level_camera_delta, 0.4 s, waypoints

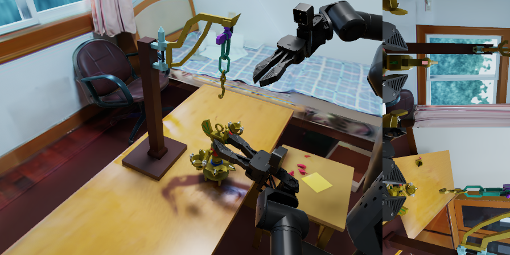R 206 397 752, -72 42 -55, -60 0 80, 21. L 93 575 681, -76 -17 62, 63 0 78, 41. Camera 760, 0 61 79, 100 0 0

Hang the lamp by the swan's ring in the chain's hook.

R500500500 L489496509500500500499
